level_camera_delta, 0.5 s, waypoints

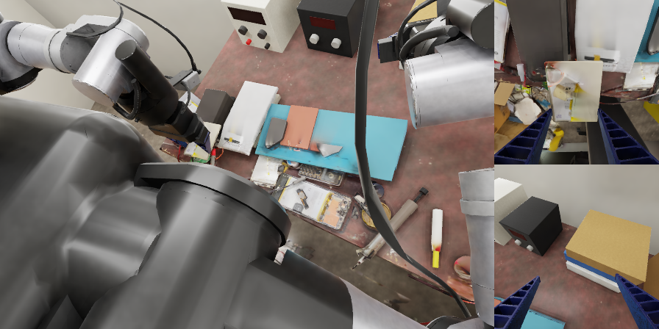R 134 481 411, 7 57 82, 100 -2 -7, 103. L -337 600 344, 0 100 0, 93 0 -38, 63. Camera 705, -31 86 40, 94 34 0

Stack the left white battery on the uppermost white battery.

L396515625500546500488
